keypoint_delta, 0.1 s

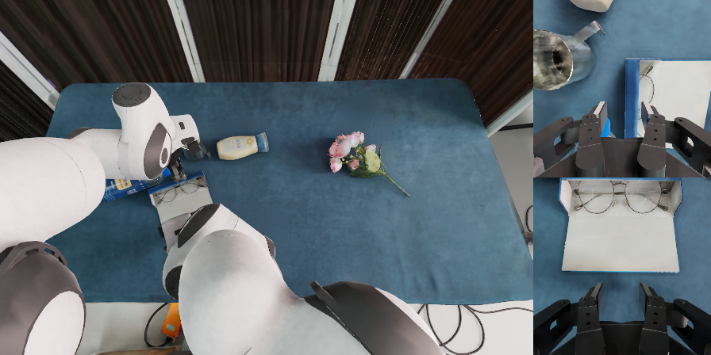R -203 837 196, -19 86 47, 92 0 39, 40. L -248 786 364, 0 100 0, 39 0 -92, 40. Camera 867, 0 92 40, 100 0 0

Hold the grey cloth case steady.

R501499499504500502496500499 L502507496499500503503500495
